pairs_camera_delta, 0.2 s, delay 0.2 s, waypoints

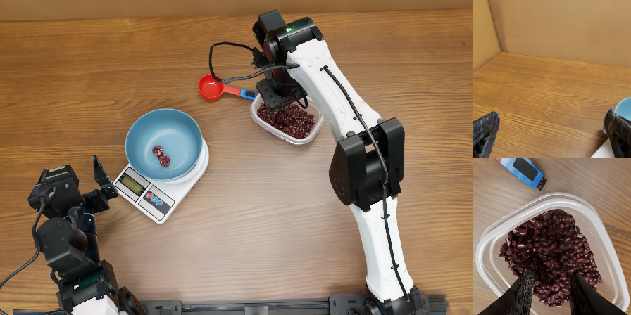R 99 -124 897, 3 29 96, 87 -49 12, 28. L -315 22 757, -29 -83 48, 95 -28 9, 90. Camera 897, -1 -34 -94

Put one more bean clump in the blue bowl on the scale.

R: position x=+5 y=+15 z=+5 rotation rx=+0.0 ry=-0.1 rz=-18.2 grip=-1 | L: position x=+0 y=+0 z=+0 rotation rx=+0.2 ry=+0.0 rz=+0.4
